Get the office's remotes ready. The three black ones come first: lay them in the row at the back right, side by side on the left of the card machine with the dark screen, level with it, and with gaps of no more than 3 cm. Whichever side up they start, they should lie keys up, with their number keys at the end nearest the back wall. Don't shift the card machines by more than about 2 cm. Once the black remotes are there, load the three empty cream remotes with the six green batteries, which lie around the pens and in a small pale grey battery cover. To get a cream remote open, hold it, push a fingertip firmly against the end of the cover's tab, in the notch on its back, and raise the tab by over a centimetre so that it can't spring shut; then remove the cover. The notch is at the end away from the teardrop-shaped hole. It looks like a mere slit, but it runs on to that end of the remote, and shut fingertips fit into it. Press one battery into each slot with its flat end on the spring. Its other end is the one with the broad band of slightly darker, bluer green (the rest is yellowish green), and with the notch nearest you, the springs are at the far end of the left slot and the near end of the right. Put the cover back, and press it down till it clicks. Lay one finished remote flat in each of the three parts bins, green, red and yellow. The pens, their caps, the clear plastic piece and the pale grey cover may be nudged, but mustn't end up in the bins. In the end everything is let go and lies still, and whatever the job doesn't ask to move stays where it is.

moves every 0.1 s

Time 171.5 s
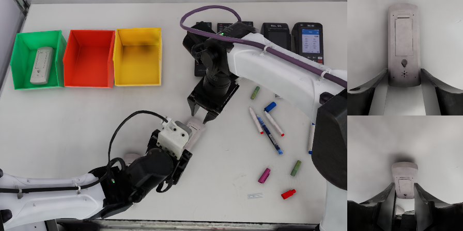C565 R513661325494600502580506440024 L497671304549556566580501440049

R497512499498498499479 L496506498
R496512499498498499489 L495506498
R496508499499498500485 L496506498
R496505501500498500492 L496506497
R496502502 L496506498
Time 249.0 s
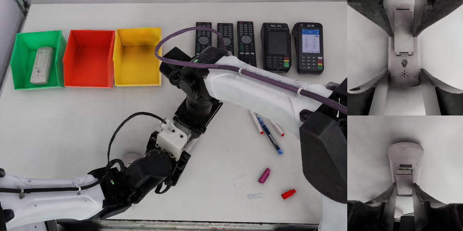C565 R504665315497600503581504442024 L496672303549557566580501440049

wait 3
R499505499498501500500
R499509498
R499511498497501499500
R500514497496501499500
R500515497496501498500
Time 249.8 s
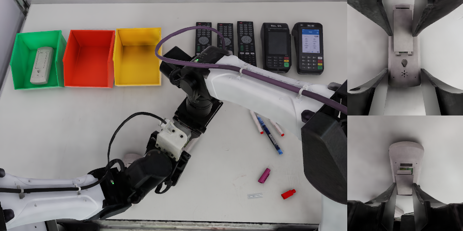C565 R504665315497600503581504441024 L496672303549557566580501440049

R501517498496501498500
R500516498496500498500
R500516498496500498500
R500517497496500499500
R499517495495500499500
R501518495495500498500
R503518494494500497500
R504519495495500496500
R504518496496500496500
R503519496496500497500
R502519496495500497500
R502519496495500497500
R502519496495500497500
R502518496496500497500
R502517496496500498500
R502515497496500498500
R501510497
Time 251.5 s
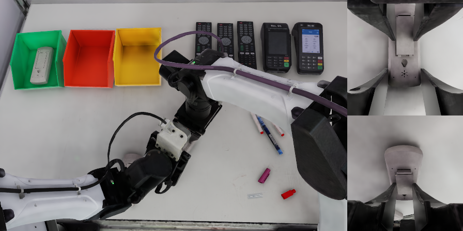C565 R504668314499600500581501441024 L496672303549557566580501440049

R502506499
R503505499
R503504499
R503504499
R503504499
R502502499
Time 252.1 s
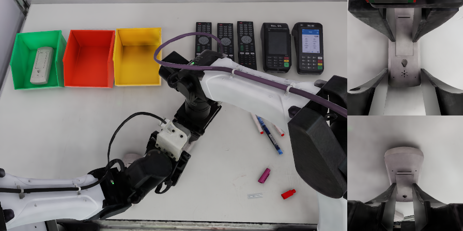C565 R504669314499600500580501440024 L496672303549557566580501440049

R502502499
R502502498
R502502498
R502502498
R502502499
R502502499
R502502499
R502502498
R502502498
R502502498500500499514
R502502499500500499512
R502502499500500499510
R506502497
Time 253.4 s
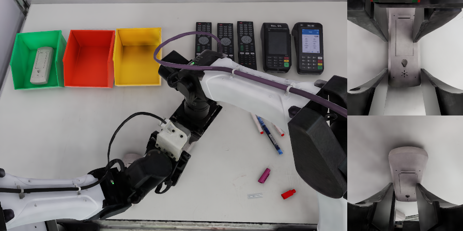C565 R503669315497600501580503440036 L496672303549557566580501440049

R506502496
R506502496
R506491497500500499500
R506480497502500501500
R507478498
R507476499504500501500
R504475502505500502500
R501473505506501504500
R500473506506501504500
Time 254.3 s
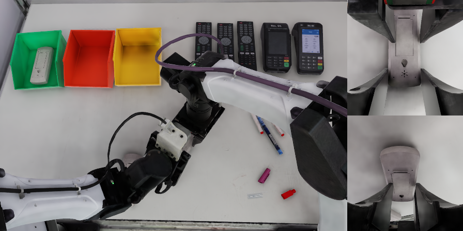C565 R505669313499600499581500441036 L496672303549557566580501440049

R499473506506501504500
R498473507506501504500
R498473507506502504500
R498473507506502504500
R498473507506502504500
R497474507506502505500
R495478507505502505500
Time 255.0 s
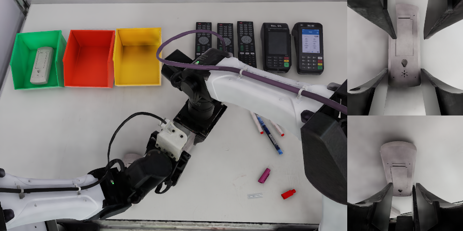C565 R506665313498600502581503442036 L496672303549557566580501440049

R495486506504501504500
R496496505
R496501504
R496501504
R497501503
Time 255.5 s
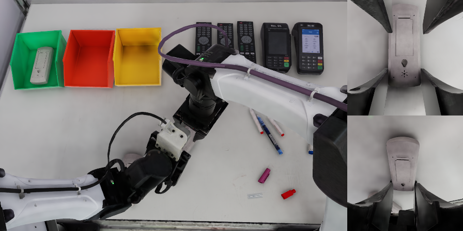C565 R505662314496600504581506442036 L496672303549557566580501440049

R497502502
R499503501
R499504500
R500504500
R500503500
R500503500
R500503500
R500503500
R500503500
R499503500
hold
